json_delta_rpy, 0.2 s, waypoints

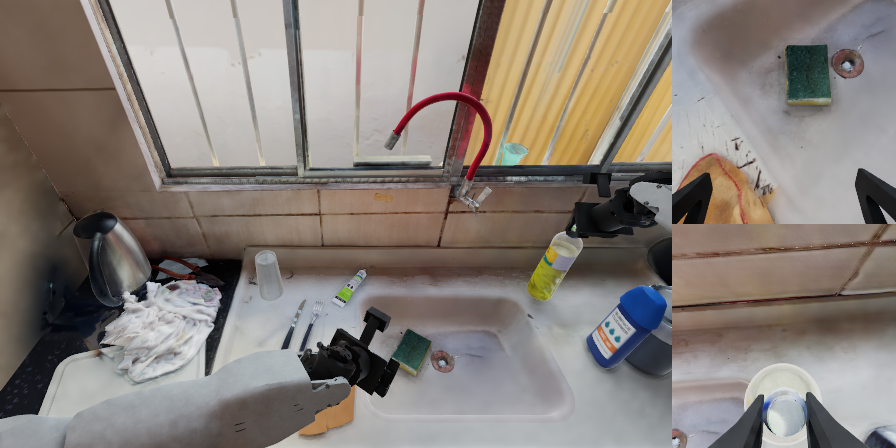R 732 -490 347, 55 -4 -83, -8 -100 0, 26. L 509 -11 187, 54 -39 -75, -58 -81 0, 89. Base. Camera 154 62 843, 77 0 -64, 0 -100 0

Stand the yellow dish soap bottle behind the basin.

{"right": {"position": {"x": 0.0, "y": 0.0, "z": 0.1}, "rotation": {"roll": 0.1, "pitch": 0.0, "yaw": 0.0}, "grip": 0.00}, "left": {"position": {"x": -3.7, "y": 3.7, "z": -0.1}, "grip": 1.00}}
